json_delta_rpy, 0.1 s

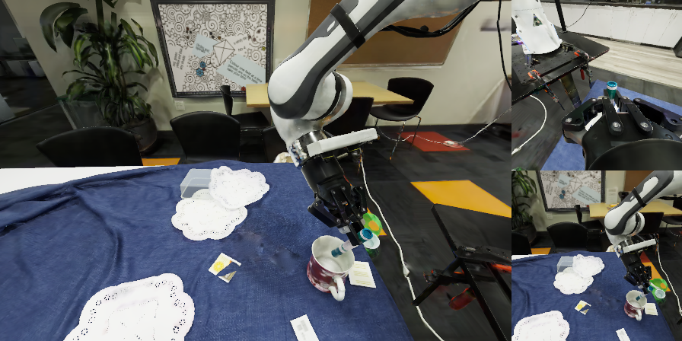R 433 -30 187, -60 62 -51, 72 69 0, 18. Camera 536 261 503, 27 -78 -56, -95 -32 -1

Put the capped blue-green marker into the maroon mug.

{"arm": {"position": {"x": 1.0, "y": -1.3, "z": -11.3}, "grip": 0.00}}
